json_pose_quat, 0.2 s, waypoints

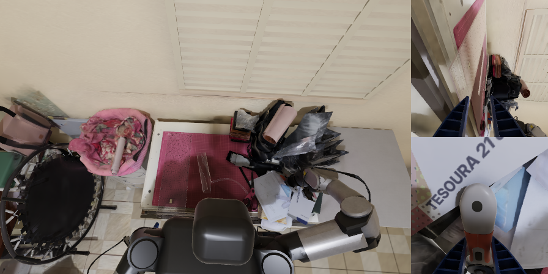R 337 -433 37, 13 8 -99, -51 86 0, 28. L 66 252 50, 94 -32 -14, 13 -4 99, 27. Camera 53 21 1173, 42 1 -91, 5 -100 1
{"right": {"position": [0.337, -0.433, 0.037], "rotation": [0.072, -0.261, 0.962, 0.020], "gripper": 0.028}, "left": {"position": [0.066, 0.252, 0.050], "rotation": [0.534, 0.614, 0.440, 0.380], "gripper": 0.027}}

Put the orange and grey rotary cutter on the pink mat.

{"right": {"gripper": 0.000}, "left": {"gripper": 0.028}}
